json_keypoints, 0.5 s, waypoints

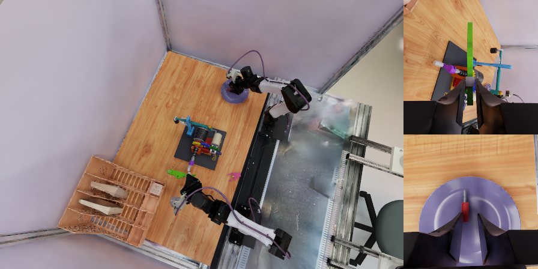R 278 -427 36, 71 -8 -69, -9 -100 2, 26. L 322 193 222, 82 -33 -47, 26 -50 82, 13. Camera 214 303 1349, 10 -28 -95, -94 -34 0
{"right": {"points": [192.0, -417.3, 119.6, 279.9, -403.8, 35.8, 275.6, -449.7, 36.6]}, "left": {"points": [223.6, 232.7, 277.9, 326.5, 184.9, 235.5, 317.8, 201.5, 208.4]}}

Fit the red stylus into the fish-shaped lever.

{"right": {"points": [196.8, -414.0, 111.3, 284.6, -398.9, 27.6, 280.2, -445.9, 27.8]}, "left": {"points": [223.6, 232.6, 277.9, 324.9, 188.3, 230.2, 319.6, 198.4, 213.8]}}
